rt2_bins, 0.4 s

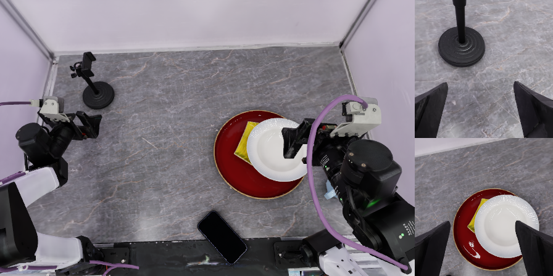R 246 -239 310, 93 11 -34, 2 -97 -24, 86. L 416 352 106, 95 -19 -26, -17 -98 12, 86. Camera 11 -26 848, 39 0 -92, -3 -100 -1

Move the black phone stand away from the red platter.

0 128 128 128 128 128 128 0 146 130 116 130 120 129 0
